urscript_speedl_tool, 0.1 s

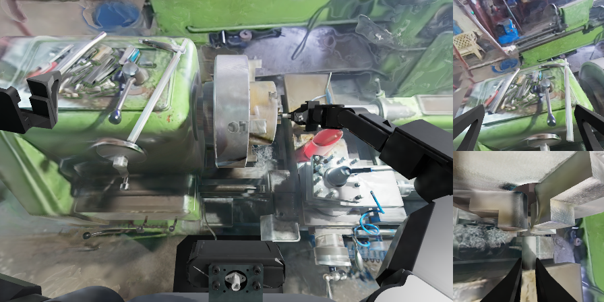R 237 702 453, -59 67 46, -1 -57 82, 14. L -302 243 237, -2 34 94, 95 30 -9, 99. Camera 547, 0 91 41, 100 0 0

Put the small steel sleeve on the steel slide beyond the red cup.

speedl(in_tool([-0.002, -0.009, 0.001, 0.00, 0.00, 0.00]), a=5) # right
rq_move(255) # right
speedl(in_tool([0.000, 0.000, 0.000, 0.00, 0.00, 0.00]), a=5) # left
rq_move(4) # left
